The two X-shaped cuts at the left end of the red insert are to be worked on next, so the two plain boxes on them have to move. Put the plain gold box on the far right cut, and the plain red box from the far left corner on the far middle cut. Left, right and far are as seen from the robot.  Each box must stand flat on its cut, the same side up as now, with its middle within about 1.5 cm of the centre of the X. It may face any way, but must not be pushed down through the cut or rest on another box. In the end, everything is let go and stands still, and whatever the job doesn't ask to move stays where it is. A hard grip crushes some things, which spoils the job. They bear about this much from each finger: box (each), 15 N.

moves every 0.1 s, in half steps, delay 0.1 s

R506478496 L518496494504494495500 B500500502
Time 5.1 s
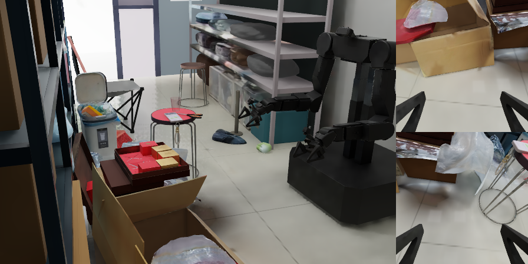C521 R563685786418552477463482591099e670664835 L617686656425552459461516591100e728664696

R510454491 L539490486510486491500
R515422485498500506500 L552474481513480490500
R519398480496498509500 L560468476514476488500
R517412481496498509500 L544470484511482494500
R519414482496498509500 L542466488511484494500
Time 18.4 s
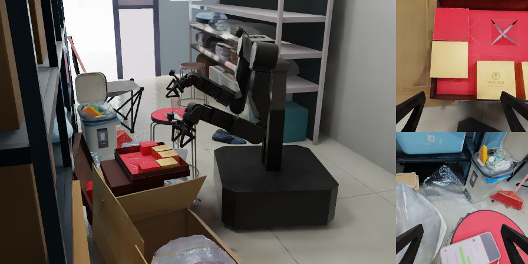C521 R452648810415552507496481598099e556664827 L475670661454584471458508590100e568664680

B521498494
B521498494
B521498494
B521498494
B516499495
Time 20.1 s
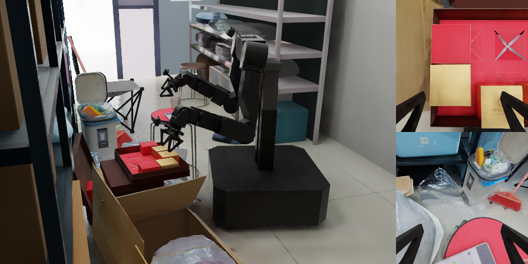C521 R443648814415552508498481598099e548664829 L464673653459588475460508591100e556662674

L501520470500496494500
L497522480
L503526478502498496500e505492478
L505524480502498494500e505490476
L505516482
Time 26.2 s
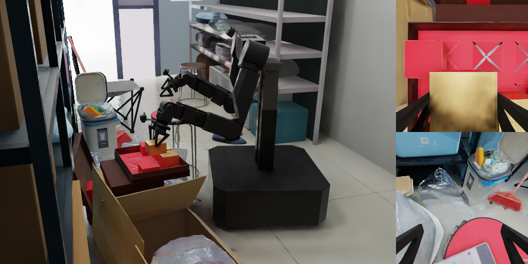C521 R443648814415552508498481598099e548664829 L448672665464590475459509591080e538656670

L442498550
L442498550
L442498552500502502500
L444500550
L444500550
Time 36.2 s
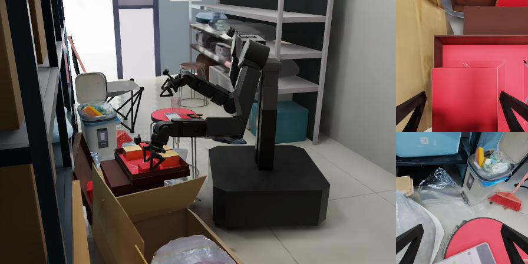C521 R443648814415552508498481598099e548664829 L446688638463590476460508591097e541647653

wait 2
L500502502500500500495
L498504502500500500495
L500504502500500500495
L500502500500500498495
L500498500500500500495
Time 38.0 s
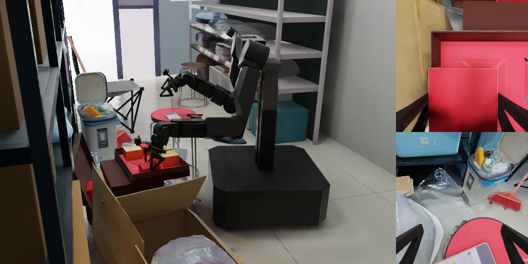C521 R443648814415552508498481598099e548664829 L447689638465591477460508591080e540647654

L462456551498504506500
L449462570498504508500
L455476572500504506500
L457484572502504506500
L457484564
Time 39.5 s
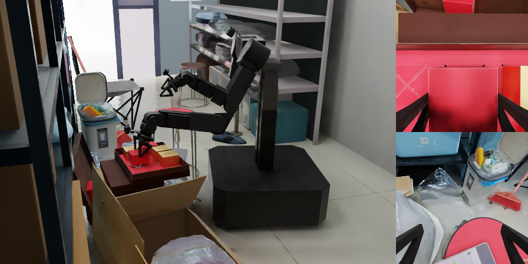C521 R443648814415552509498481598099e548664829 L429688671464591477461507592080e522648670

L492504500
L494508498
L496510500
L496510502
L498504502
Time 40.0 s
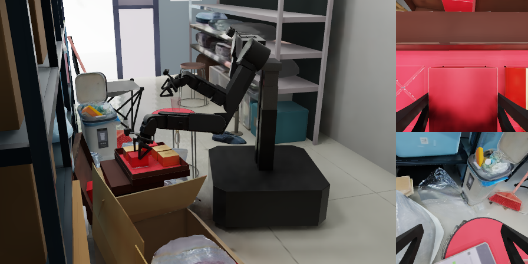C521 R443648814415552509498481598099e548664829 L429690670463590476460508591080e522649671

hold
hold
L496496502
L496496502
hold
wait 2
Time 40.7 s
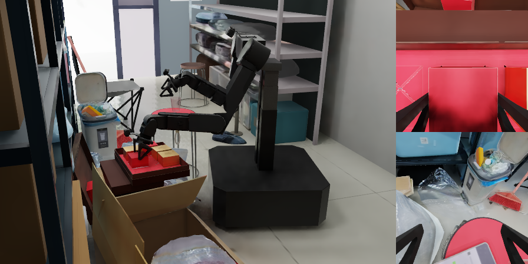C521 R443648814415552509498481598099e548664829 L428691671464590476461508592080e522649672

hold
L498496500500500500515
L500494500500500500515
L498478500500500500510
L498462502
L502432504
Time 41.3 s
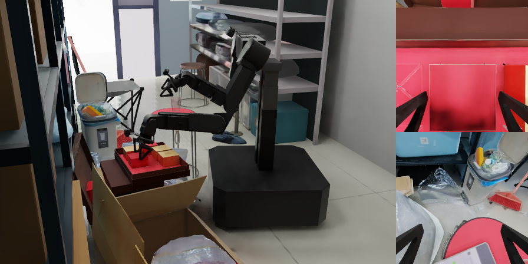C521 R443648814415552509498481598099e548664829 L429690672465591478461507592094e522649671

L512412506496500506500
L522400511496502506500
L531400515496502506500
L520436509496502506500
L508476500496502504500
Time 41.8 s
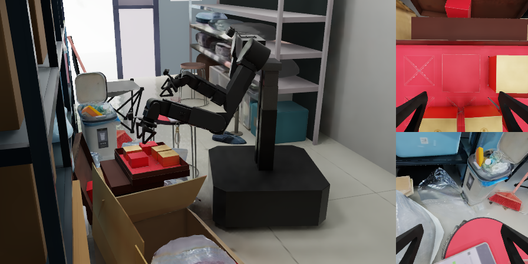C521 R443648814415552509498481598099e548664829 L433670676464590478460507591094e522647669

L508504492
L508506490
L506506490
L506506490
L506506492
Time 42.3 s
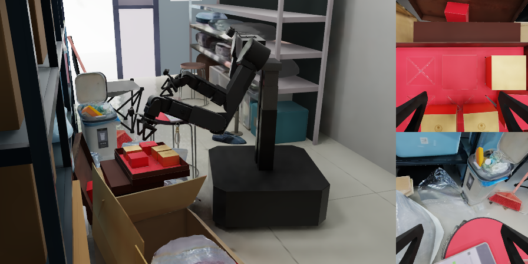C521 R443648814415552509498481598099e548664829 L433669676463590477461507592094e522647668

L504504494
hold
hold
hold
hold
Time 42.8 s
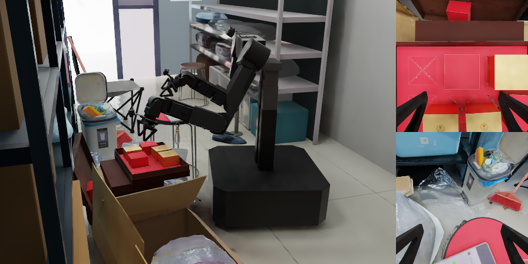C521 R443648814415552509498481598099e548664829 L434669676463590476461508592094e523647668

hold
hold
hold
hold
hold
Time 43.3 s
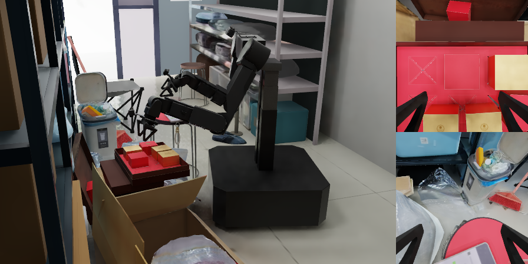C521 R443648814415552509498481598099e548664829 L434669676463590476461508592094e523647668

hold
hold
hold
hold
hold
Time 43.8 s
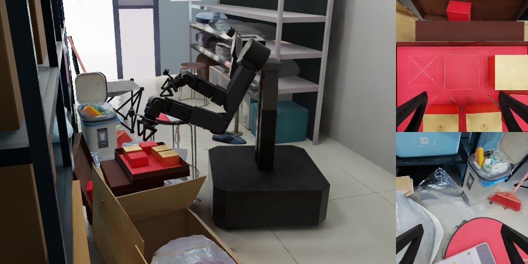C521 R443648814415552509498481598099e548664829 L434669676463590476461508592094e523647668

done
